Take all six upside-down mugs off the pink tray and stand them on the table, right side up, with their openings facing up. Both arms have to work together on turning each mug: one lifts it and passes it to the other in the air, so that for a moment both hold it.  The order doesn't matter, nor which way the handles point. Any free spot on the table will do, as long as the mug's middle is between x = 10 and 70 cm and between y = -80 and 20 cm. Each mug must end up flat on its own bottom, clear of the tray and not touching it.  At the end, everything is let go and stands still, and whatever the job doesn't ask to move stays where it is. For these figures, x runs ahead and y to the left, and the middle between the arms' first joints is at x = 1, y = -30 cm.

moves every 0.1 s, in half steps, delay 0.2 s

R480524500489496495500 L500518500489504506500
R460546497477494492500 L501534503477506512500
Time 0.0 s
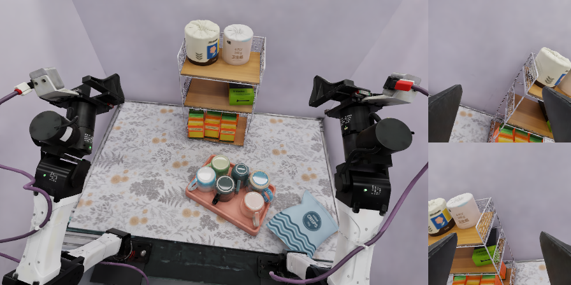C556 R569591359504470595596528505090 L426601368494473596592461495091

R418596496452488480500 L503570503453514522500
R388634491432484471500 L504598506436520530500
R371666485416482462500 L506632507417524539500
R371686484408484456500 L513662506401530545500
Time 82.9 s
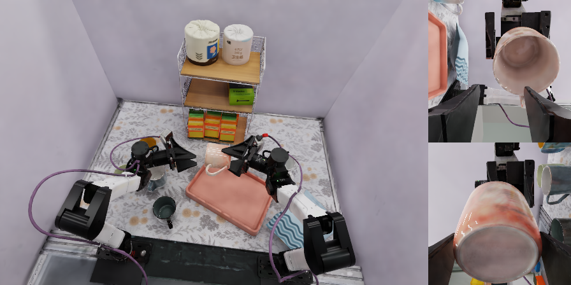C556 R507680358412502548501600497086 L483689360596501527501400503051

R503494499
R503494499
R502496501
hold
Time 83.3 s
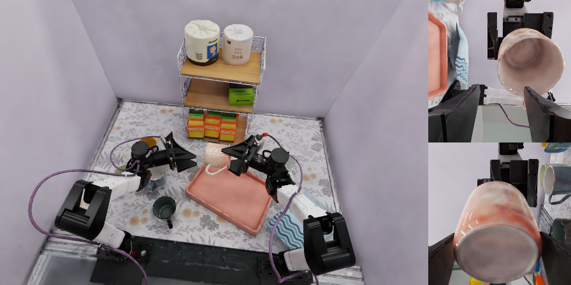C556 R507679358412501547501600499086 L483689360596501527501400503051

R501504503
R501506503
R501506503
R501504503
R501504503
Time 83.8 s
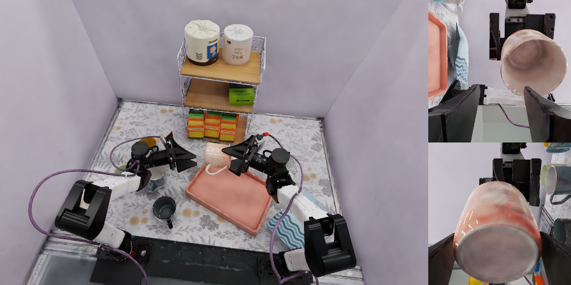C556 R507678358412501547500600500086 L483689360596501527501400503051

hold
hold
hold
hold
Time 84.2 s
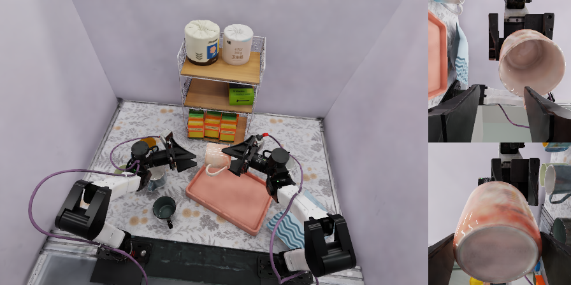C556 R507678358412501547501600498086 L483689360596501527501400503051

L511500500
L522500499
L547500497
L568500500
L577500504
L576498512
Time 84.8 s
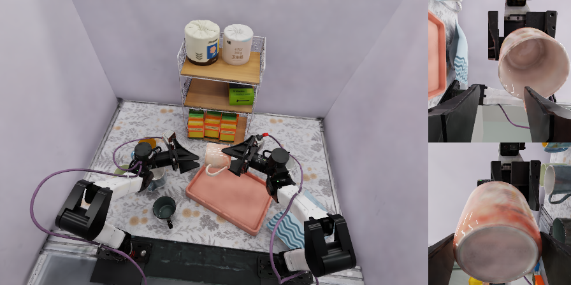C556 R507678358412501547501600499086 L487689358597502526501400503051

L554492518504494500500
L535492520505492498500
L517492521503494497460
L509492519503496499460
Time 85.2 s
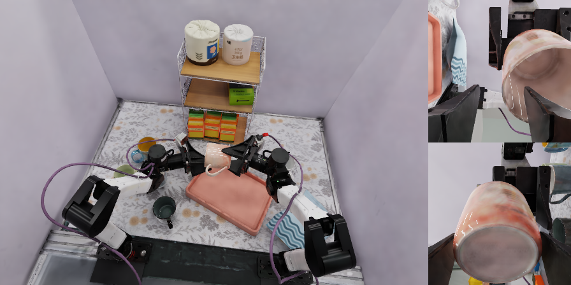C556 R507678358412501547501600499086 L498690356597502524502400504051

L506490516503498497460
R499496502 L505494513503498499486
R499494502 L501496512503498499492
R499496502496500505490 L497496512506500501493
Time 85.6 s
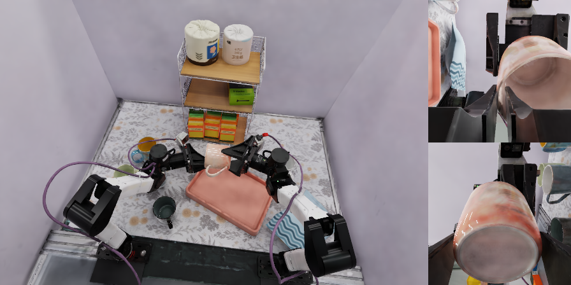C556 R507679357412502547502600500086 L499690357596502526501400504009

R499496502494500504490 L497496512506500501493
R499496502494500504490 L498496510506500501493
R501496503494500504490 L501496507506500501494
R501496503494500504490 L501496507506500501494
R499496502494500504514 L501496507506500501494
R499496502494500504505 L499496506509500500494
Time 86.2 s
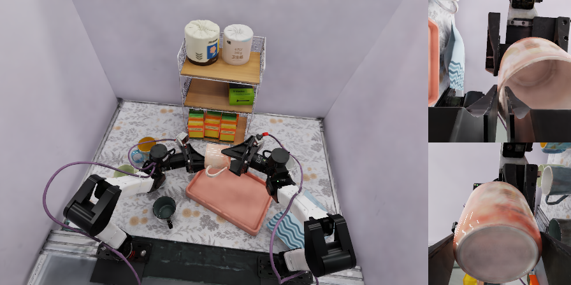C556 R507679357412502547503600502086 L499690358596502527501400506008

R504496500 L478502514509500509494
R512502499 L455508521504498515500
R526502496509500495500 L416526536498494539500
R536504492511498494500 L378548551492486558500
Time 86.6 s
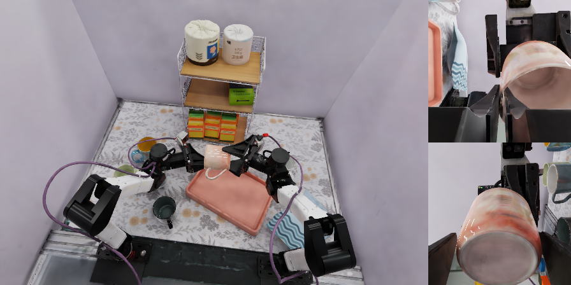C556 R507678358412501548498600495091 L499689358597503525502400501005

R553502489514498493500 L363570561487482582496
R562506484514498493500 L369588553481484597496
R560518479509496489500 L383586541481488610496
R559530476505494489500 L383586541481490619496
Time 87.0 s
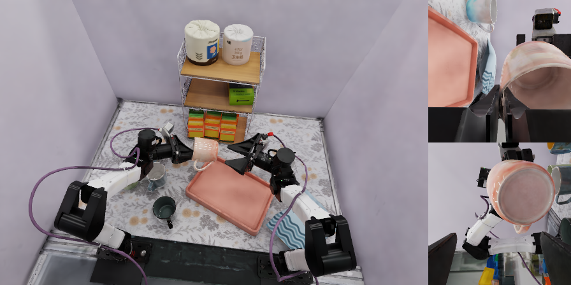C556 R512675359413498549496600496091 L482694370590526536528404501005

R554540474501494487500 L378600542478486626496
R549544474500492489500 L370608540475480629496
R538546475500492489500 L380602532475480623496
R526544477500494489500 L394580531479480614496
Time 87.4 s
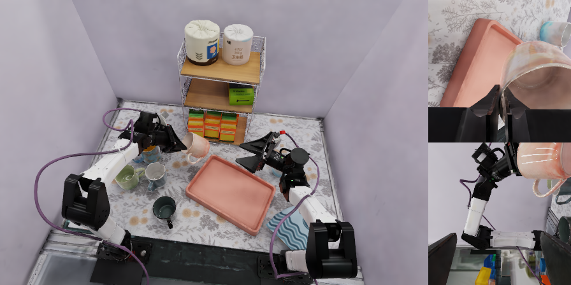C556 R522672359413497550496600499091 L469704382561568541573432506005

R514544480500494491500 L420566526488484595496
R506542483498496490500 L435558523492484580496
R504540486500496491500 L449554512497484556496
R503540488500498491500 L462548507500486535496
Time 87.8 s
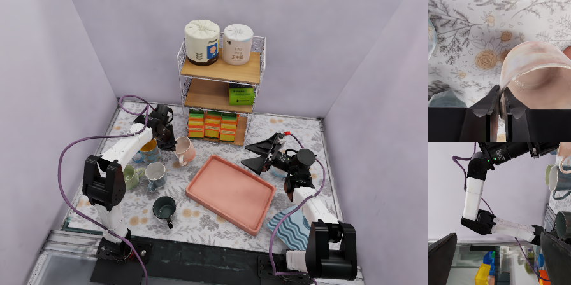C556 R526673357412497548496600500091 L456719390513592536597481515005

R505540489500500491500 L477534503503488519496
R504540491500500491500 L488528501503490508496
R503538493500500491500 L496522500504492502496
R502528495501500492500 L502518501503494499496
